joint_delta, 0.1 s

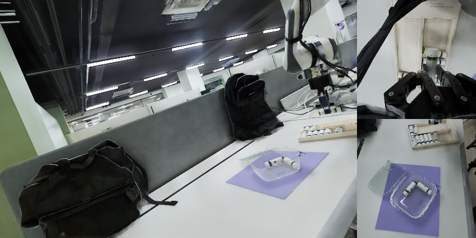R joints -36 27 -9 -123 12 150 -71, 407 -412 116, 3 -1 -100, -28 96 -2, 22. Camera 37 565 372, 87 -50 -5, -48 -80 -36

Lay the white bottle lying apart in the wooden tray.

R492510487533484461496478
